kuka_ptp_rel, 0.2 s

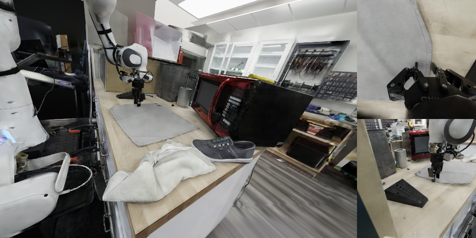R joints 1 10 17 -139 -6 148 19, 464 159 13, 0 0 -100, -6 100 0, 48. Camera 199 -582 262, 62 69 -37, 78 -59 19

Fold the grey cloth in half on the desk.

PTP_REL {A1 0.16, A2 -0.40, A3 -0.13, A4 -0.01, A5 0.21, A6 -0.18, A7 -0.06}
GRIP(7.1)
